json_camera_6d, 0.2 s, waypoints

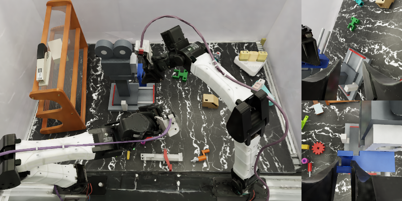R -27 -86 853, -84 26 48, 2 -86 50, 20. L 26 31 789, 63 -49 60, 40 87 28, 34. Camera 921, -4 -52 -85
{"right": {"position": [-0.027, -0.086, 0.853], "rotation": [-0.547, -0.428, -0.719, 0.017, -0.865, 0.502], "gripper": 0.020}, "left": {"position": [0.026, 0.031, 0.789], "rotation": [0.661, -0.067, -0.747, 0.403, 0.872, 0.278], "gripper": 0.034}}

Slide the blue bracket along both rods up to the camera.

{"right": {"position": [-0.048, -0.086, 0.847], "rotation": [-0.508, -0.416, -0.754, -0.033, -0.866, 0.500], "gripper": 0.000}, "left": {"position": [0.026, 0.031, 0.789], "rotation": [0.661, -0.066, -0.748, 0.403, 0.872, 0.280], "gripper": 0.035}}
